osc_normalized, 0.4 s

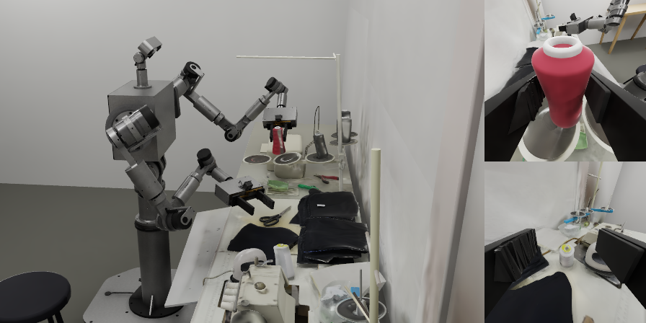R 416 -353 186, 67 -73 -14, -73 -68 3, 72. L 449 174 259, -3 -89 -46, -99 9 -9, 45. Camera 512 -1836 884, -10 93 -34, 99 10 0

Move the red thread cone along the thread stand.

[0.000, 0.000, 0.000, 0.000, 0.000, 0.000, -0.99, 0.153, 0.081, -0.001, -0.008, 0.010, 0.076, 1.00]
